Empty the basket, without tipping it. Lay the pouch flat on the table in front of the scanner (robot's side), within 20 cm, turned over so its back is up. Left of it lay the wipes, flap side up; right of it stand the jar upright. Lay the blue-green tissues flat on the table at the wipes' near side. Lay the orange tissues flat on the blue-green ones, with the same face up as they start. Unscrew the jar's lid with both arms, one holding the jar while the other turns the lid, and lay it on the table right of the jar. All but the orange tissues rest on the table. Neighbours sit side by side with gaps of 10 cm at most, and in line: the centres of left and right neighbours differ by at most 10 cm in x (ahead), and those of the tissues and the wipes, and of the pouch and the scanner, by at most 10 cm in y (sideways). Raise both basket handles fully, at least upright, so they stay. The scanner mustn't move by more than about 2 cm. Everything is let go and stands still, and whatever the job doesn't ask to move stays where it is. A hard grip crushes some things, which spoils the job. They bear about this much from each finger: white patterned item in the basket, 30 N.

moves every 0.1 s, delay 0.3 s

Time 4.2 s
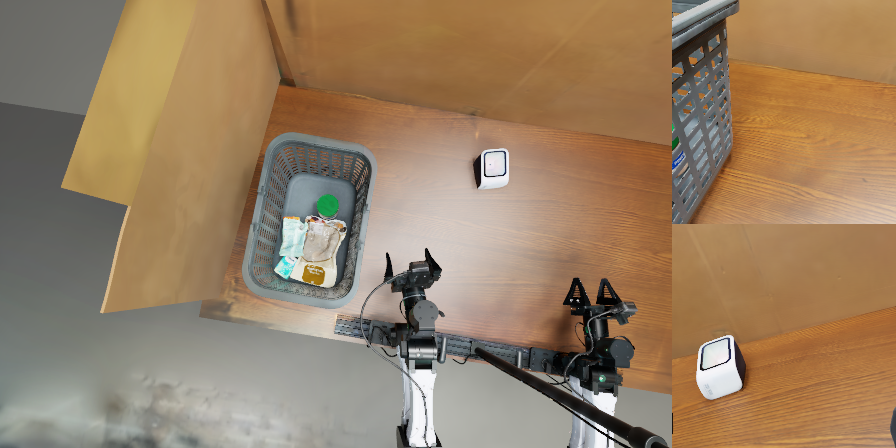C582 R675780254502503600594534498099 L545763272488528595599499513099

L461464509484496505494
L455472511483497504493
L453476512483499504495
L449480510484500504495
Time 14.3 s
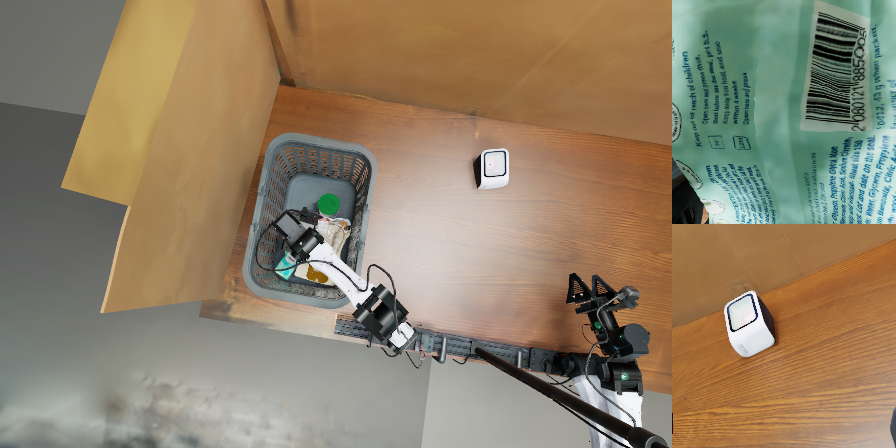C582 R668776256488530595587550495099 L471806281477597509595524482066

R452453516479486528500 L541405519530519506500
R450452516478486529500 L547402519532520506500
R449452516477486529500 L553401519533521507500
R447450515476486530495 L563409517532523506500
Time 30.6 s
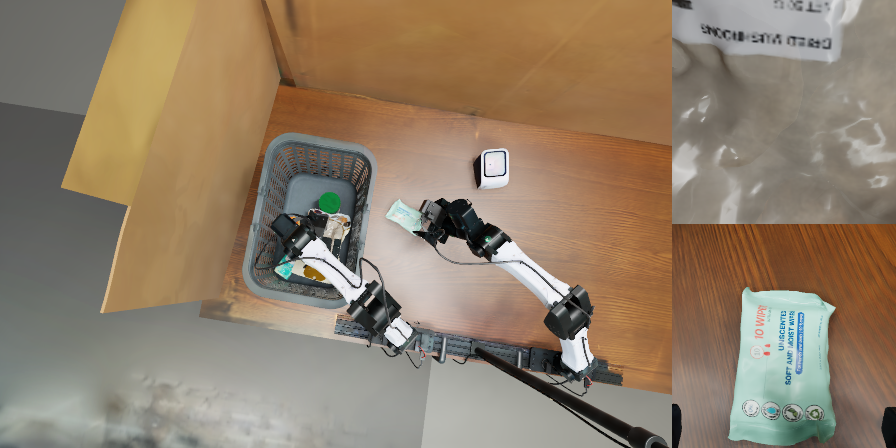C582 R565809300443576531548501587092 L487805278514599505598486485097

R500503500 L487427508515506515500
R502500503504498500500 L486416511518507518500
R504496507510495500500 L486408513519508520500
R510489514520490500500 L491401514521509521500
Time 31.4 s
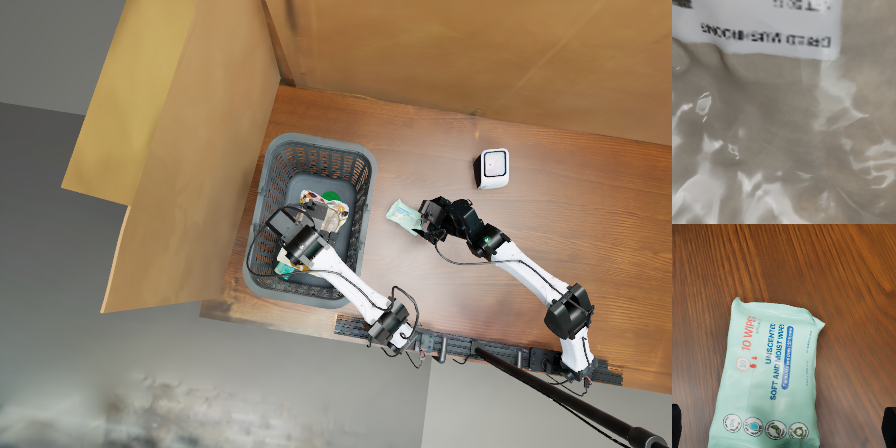C582 R565811303439570537543491590092 L481773285496597525596510475097

R527442518558471498495 L552431510510520519500
R528449511560470497493 L565439510508523520500
R528452506562470496493 L570444507507524521500
R529455500564470496493 L572454505505524520500
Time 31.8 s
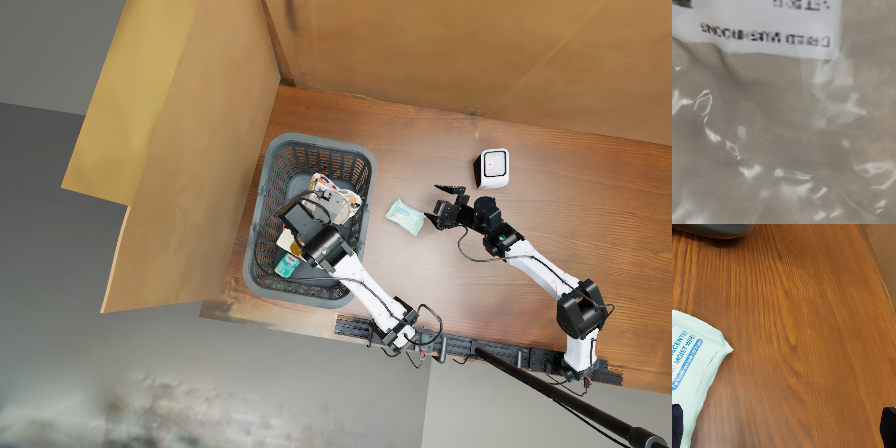C582 R571802314428547551529454584090 L485756291488592537590526465097

R529464495564470496493 L570462505504523520500
R529479490563471494493 L567473506503522519500
R530484488563471493493 L565481507502522518500
R526479485558474494494 L559494512502522516500
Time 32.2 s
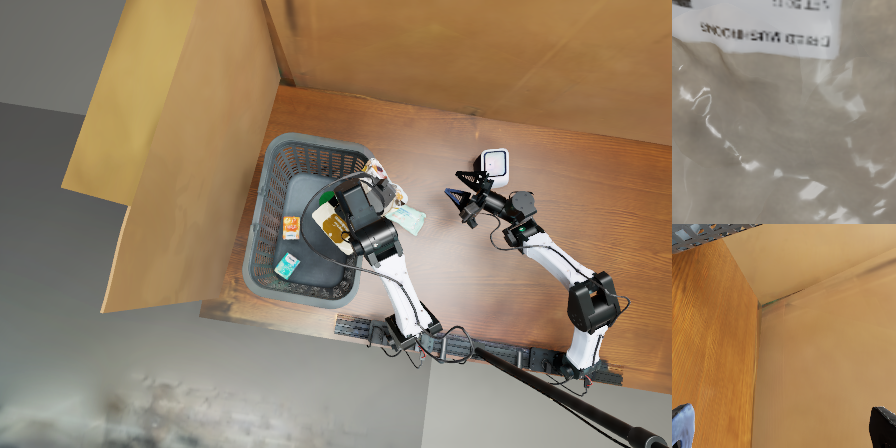C582 R583779323412503548513406530078 L514744300488589545569540439097

R523476483553477494500 L555504518502523515500
R515484484538482494500 L548517523501523514500
R510493487526487494500 L544525527500523514500
R505500491514492496500 L534530526499520513500
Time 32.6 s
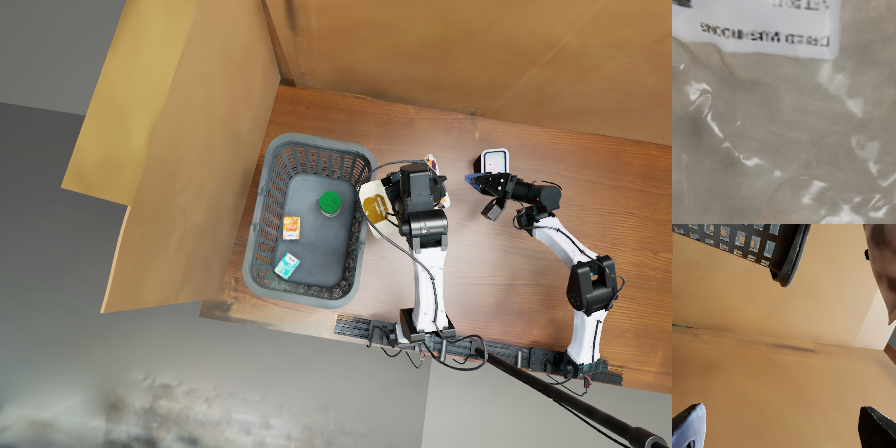C582 R593772323404484522510404473070 L538745307490588546545545423097

R502502495507496498500 L527528523499518512500
R501502499503499499500 L516515515501514509500
R502500502 L510505510502511508500
R502499503 L502494504503506506500
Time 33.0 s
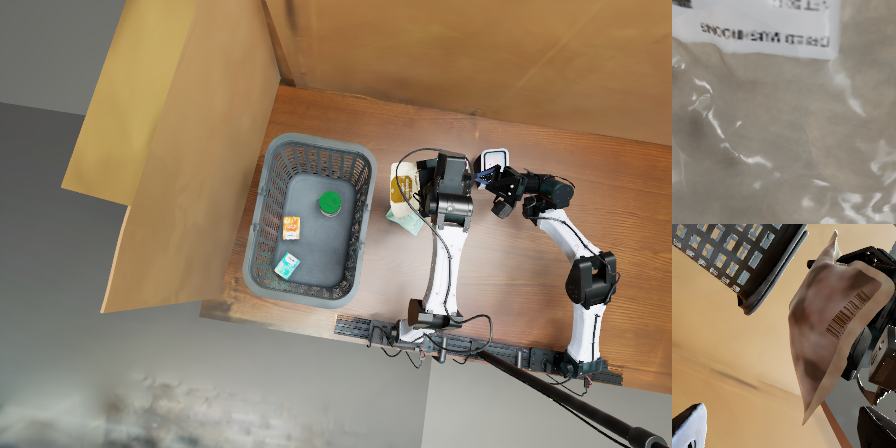C582 R598767319401484499513419443069 L559758318495588546515547413097

R502499503 L497489501504503504500
R502499503 L494486500504501503500
R501499503 L493485499504500503500
R501499503 L493485499504500503500
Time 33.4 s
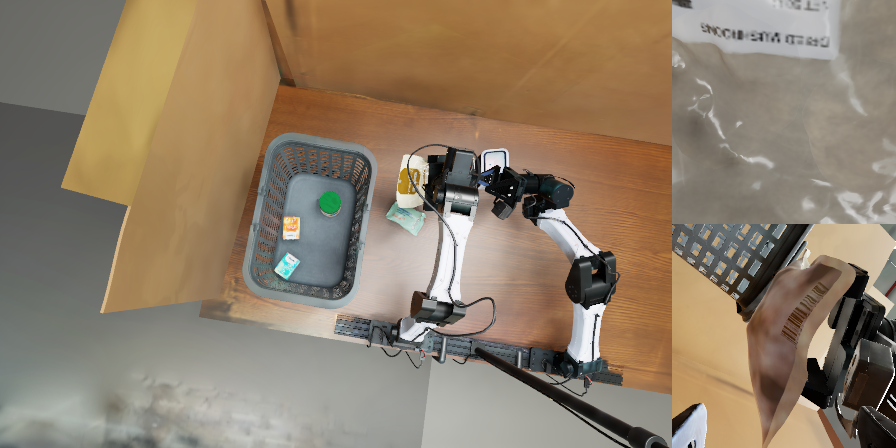C582 R598767318401485498513420441069 L564765322496589545503545411097

R500499502 L493485499504500503500
L494485499504500502500
L495486499504500501500
L496486499504499500500
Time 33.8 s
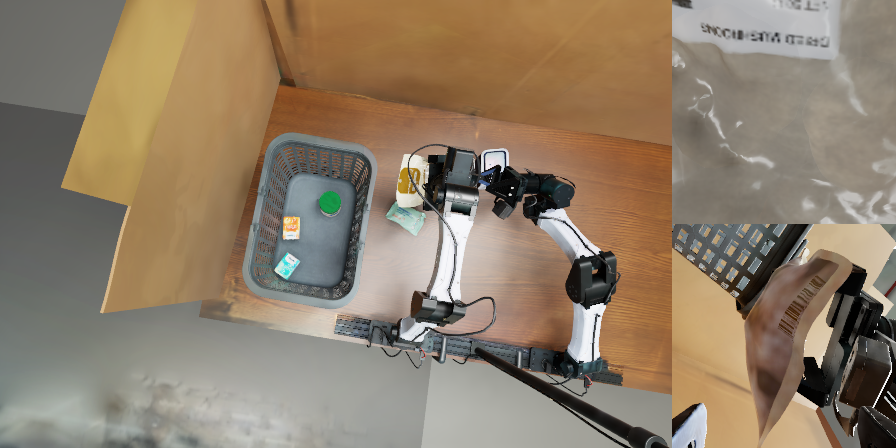C582 R598767318401485498513421441069 L564765322495589545502545411097

L498487499504499500500
L499488498503500500500
L499491499
L500495499
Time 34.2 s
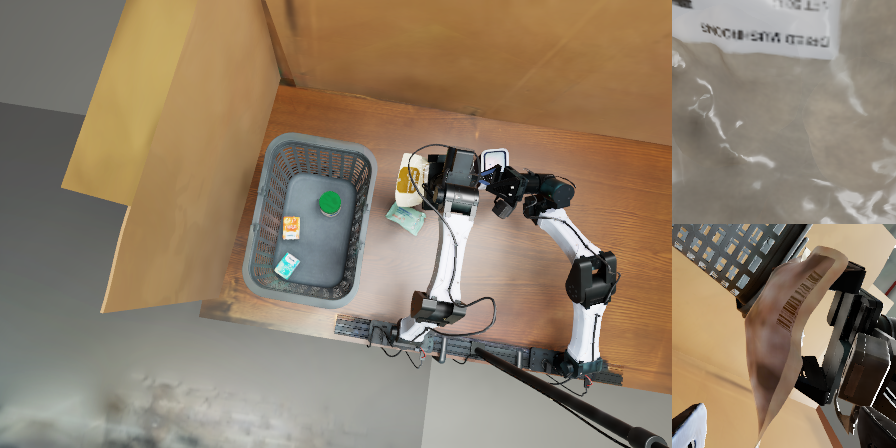C582 R598767319401485498513421441069 L563764322494589546501546411097

hold
L500502499
L500502500
L500502500
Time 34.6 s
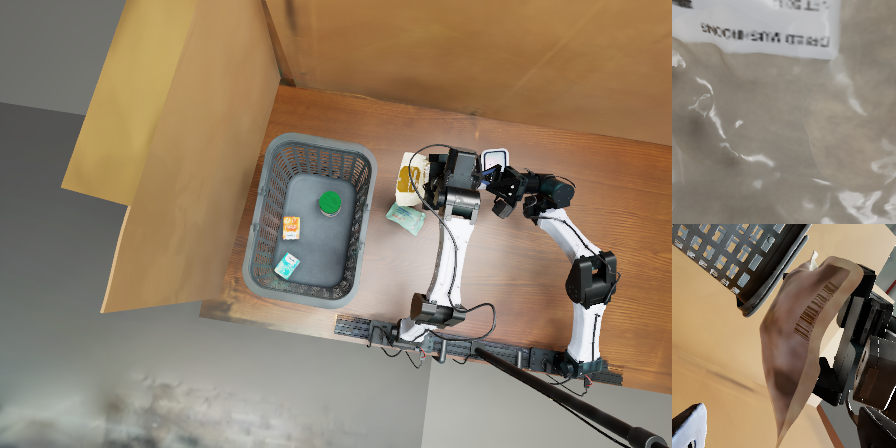C582 R598767319401485499513421441069 L563761322494587548501548412097

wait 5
R494498500
R488494501
R476487501
R464478500503500501500
R456476496506499502500
R457478494507499502500
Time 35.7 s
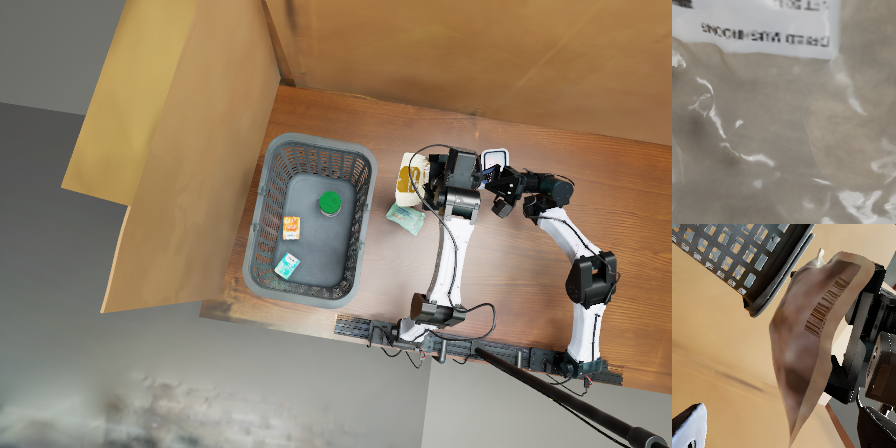C582 R597768320401486500512418444069 L563761322494587548501548412097

R466485497506500502495
R473491499505501502495
R479493499504501501493
R482492498503500501495
